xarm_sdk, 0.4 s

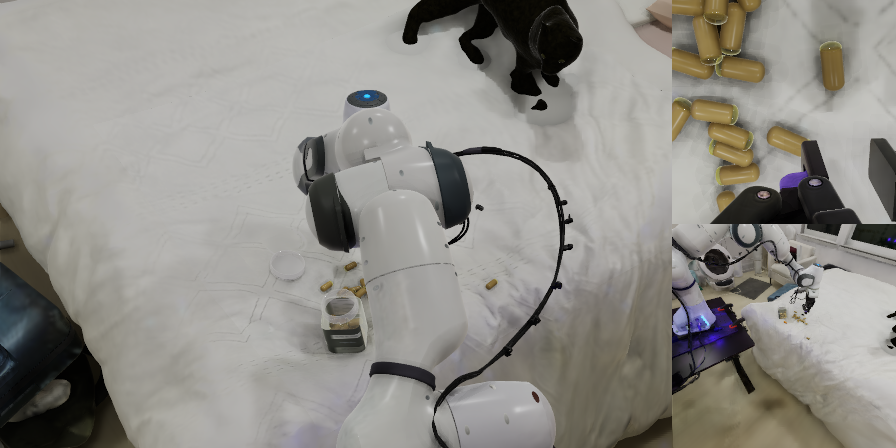R 693 -244 68, 1 -3 -100, 100 9 1, 27. Camera -607 420 1454, 67 -31 -68, -42 -91 0
arm.set_servo_cartesian([693.3, -243.9, 68.4, 179.5, 1.8, 95.1])
arm.set_gripper_position(261)

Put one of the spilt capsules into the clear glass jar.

arm.set_servo_cartesian([693.4, -237.1, 69.9, 179.9, -0.2, 92.6])
arm.set_gripper_position(264)
